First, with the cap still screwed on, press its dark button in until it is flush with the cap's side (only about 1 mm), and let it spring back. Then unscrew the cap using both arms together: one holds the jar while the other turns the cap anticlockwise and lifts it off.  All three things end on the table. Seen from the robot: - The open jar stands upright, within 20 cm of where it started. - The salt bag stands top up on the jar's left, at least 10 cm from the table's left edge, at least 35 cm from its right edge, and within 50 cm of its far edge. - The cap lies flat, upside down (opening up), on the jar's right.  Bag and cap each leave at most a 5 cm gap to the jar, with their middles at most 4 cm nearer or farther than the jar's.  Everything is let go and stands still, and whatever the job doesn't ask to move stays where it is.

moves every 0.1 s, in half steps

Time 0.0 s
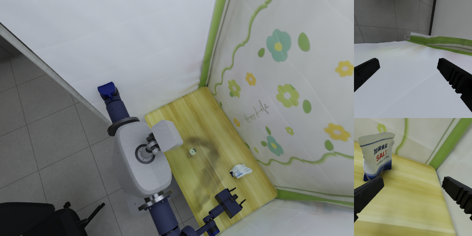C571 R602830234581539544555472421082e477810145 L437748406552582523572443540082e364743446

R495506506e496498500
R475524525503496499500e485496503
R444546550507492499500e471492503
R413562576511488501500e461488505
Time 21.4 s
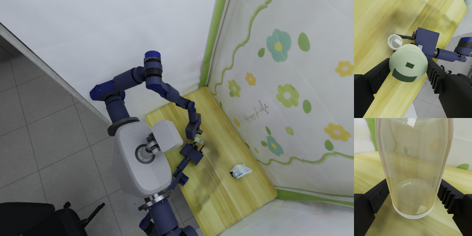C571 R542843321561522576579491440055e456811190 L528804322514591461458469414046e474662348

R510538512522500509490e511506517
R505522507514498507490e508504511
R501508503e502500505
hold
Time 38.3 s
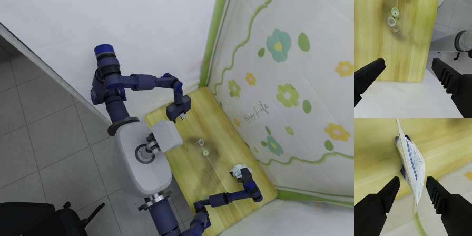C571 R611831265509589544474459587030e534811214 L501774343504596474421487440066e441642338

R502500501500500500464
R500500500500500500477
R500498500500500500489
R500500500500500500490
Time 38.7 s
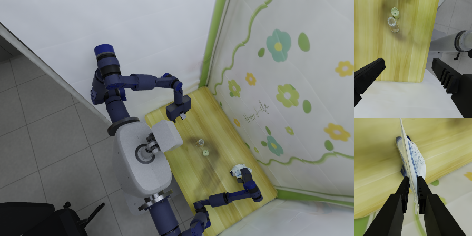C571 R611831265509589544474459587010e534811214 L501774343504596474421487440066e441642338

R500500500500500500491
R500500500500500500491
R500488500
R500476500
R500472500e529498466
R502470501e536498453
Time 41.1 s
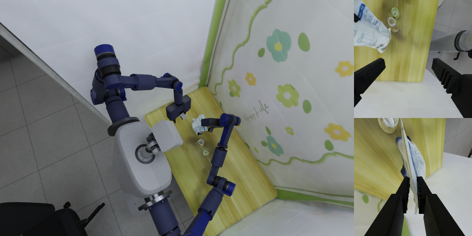C571 R541799344455587519411456488009e551768253 L501774343504596474421487440066e441642338

R448490513492470489492e495440536
R471494507497484494492e496464520
R489498503499494497492e498486508
hold
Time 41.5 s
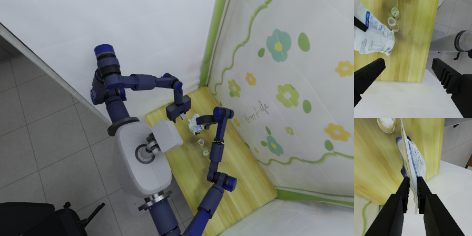C571 R536798346457589512411459480009e550761257 L501774343504596474421487440066e441642338

hold
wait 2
R500540504e495514497
R501632507499500502492e485546485
R500702500e476568476
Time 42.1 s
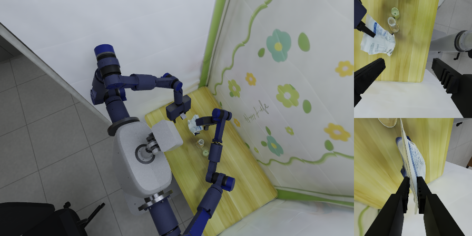C571 R536815347457589512411460479009e548765256 L501774343504596474421487440066e441642338

R497672489e480560478
R496578491e490528488
R498514499
hold
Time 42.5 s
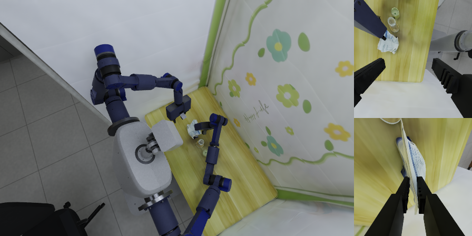C571 R535831346456589512411459480009e546772254 L501774343504596474421487440066e441642338

hold
hold
R498500499501500498540
R500500500501500498540
R500500500500500500540
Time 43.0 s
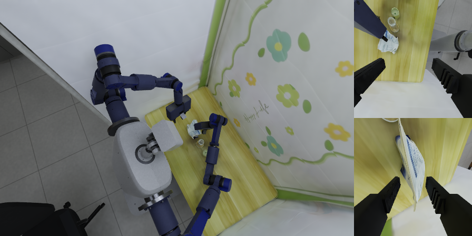C571 R535830346456589512411459480044e546772254 L501774343504596474421487440066e441642338

R501500498500500500540
R500500500500500500530
R500500500500500500514
hold
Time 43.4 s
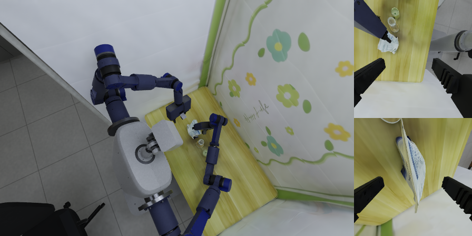C571 R535831346456589512411459480082e547771254 L501774343504596474421487440066e441642338

hold
hold
R518464496e512486502
R552396487e536458501
R559380486e540450501
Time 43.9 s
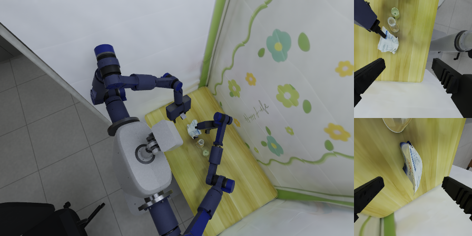C571 R542818345456589512411459479082e550768254 L501774343504596474421487440066e441642338

R533436493e521472502
R508486497
hold
hold
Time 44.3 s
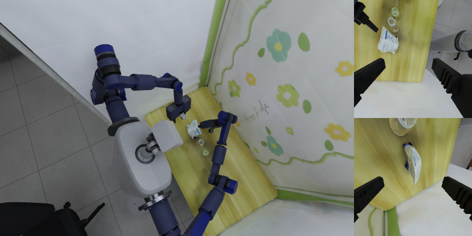C571 R544812344457589513411460479082e552765254 L501774343504596474421487440066e441642338

hold
hold
hold
hold
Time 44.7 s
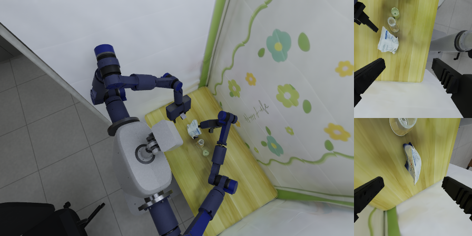C571 R544812344457589513411460479082e552765254 L501774343504596474421487440066e441642338

hold
hold
hold
hold
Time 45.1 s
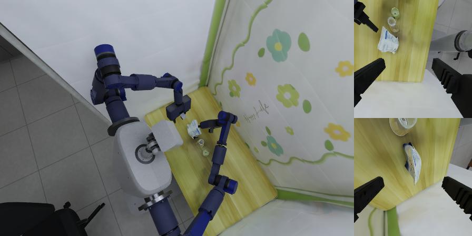C571 R544813344457589513411460479082e552765254 L501774343504596474421487440066e441642338

hold
hold
hold
hold
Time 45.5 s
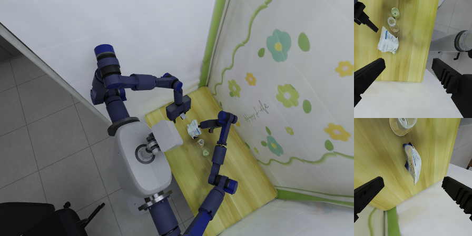C571 R544813344457589513411460479082e552765254 L501774343504596474421487440066e441642338

done
